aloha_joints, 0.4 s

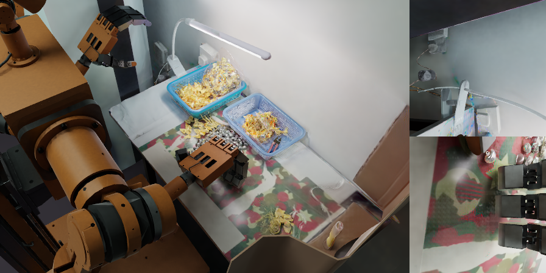R joints 73 -101 -97 -89 -13 -21 -17, 388 -155 14, -1 -9 -100, -72 69 -6, 36, tips -132 -55 129, -134 -95 127, -113 -124 127, -91 -150 114. L joints -58 -107 -122 102 -157 -72 -25, 406 434 164, 57 2 -82, 54 75 39, 121, tips -131 38 143, -217 178 106, -192 209 104, -161 233 94. Camera -44 -709 1049, 37 53 -76, 82 -58 0
[-1.008, -1.860, -2.127, 1.778, -2.749, -1.254, -0.444, 1.00, -0.131, 0.038, 0.143, -0.217, 0.178, 0.106, -0.192, 0.209, 0.104, -0.161, 0.233, 0.094, 1.267, -1.766, -1.696, -1.545, -0.218, -0.362, -0.289, 0.32, -0.132, -0.055, 0.129, -0.134, -0.095, 0.127, -0.113, -0.124, 0.127, -0.091, -0.150, 0.114]

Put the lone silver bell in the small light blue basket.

[-1.012, -1.855, -2.130, 1.769, -2.753, -1.258, -0.444, 1.00, -0.131, 0.038, 0.143, -0.217, 0.178, 0.106, -0.191, 0.209, 0.105, -0.160, 0.232, 0.094, 1.274, -1.764, -1.696, -1.534, -0.217, -0.369, -0.293, 0.32, -0.132, -0.055, 0.129, -0.134, -0.095, 0.125, -0.113, -0.124, 0.127, -0.091, -0.150, 0.115]
